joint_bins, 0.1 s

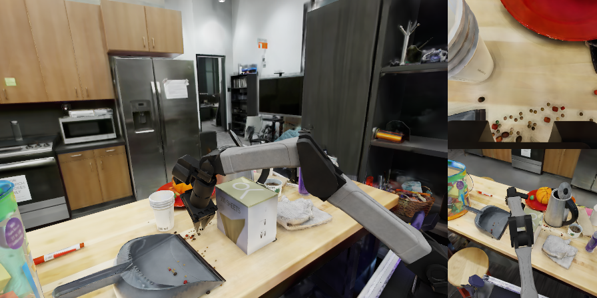R joints 27 143 131 -50 16 29, 512 233 25, 51 -5 -86, -10 -99 -1, 21. Camera 5 548 449, 74 -62 -27, -65 -76 -4

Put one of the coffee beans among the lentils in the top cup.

128 128 127 129 128 128 73
